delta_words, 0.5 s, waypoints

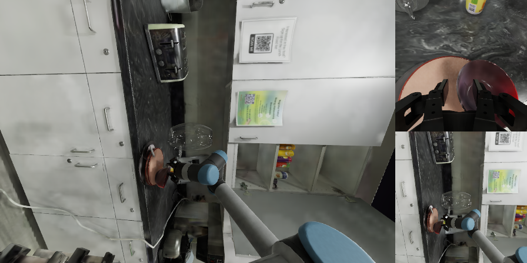R 602 210 -333, 59 76 -27, -29 -10 -95, 36. Camera 326, 98 9 -20, 9 -100 0

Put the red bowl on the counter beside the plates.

R right 4 down 5 near 2 tipaway 0 close 4
